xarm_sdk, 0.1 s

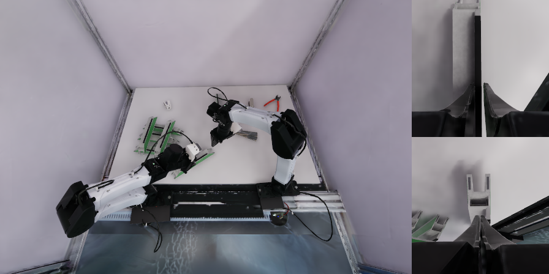R 234 -21 104, -7 11 -99, -87 -50 1, 0. L 153 93 77, 39 -67 -63, -86 -50 0, 7. Camera -145 29 852, 49 -1 -87, -7 -100 -3
right.set_servo_cartesian([234.2, -21.3, 103.7, 179.7, 7.3, -60.1])
right.set_gripper_position(0)
left.set_servo_cartesian([152.8, 93.2, 77.2, 179.7, -51.1, -59.5])
left.set_gripper_position(64)

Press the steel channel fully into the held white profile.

right.set_servo_cartesian([234.2, -21.2, 103.8, 179.7, 7.3, -60.1])
left.set_servo_cartesian([152.9, 92.8, 76.9, 179.8, -51.5, -59.6])
left.set_gripper_position(0)
